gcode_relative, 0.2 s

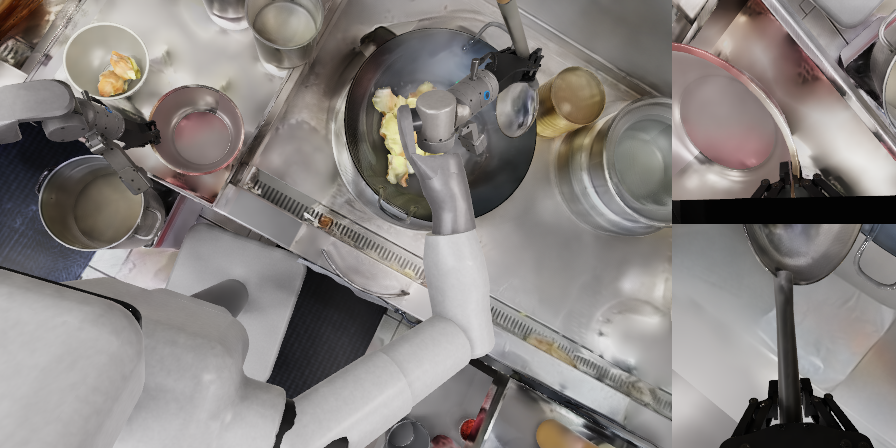R 672 -418 415, 82 -53 -21, 32 73 -60, 21. L 348 225 119, 18 -20 -96, -66 70 -27, 2. Camera 202 -133 993, 12 -10 -99, 32 -94 14

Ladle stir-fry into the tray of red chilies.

T1 G91 G1 X0.0 Y0.0 Z0.0 A0.0 B0.0 C0.0 S0.0
T2 G91 G1 X7.3 Y-38.2 Z21.9 A0.9 B0.6 C0.0 S0.0
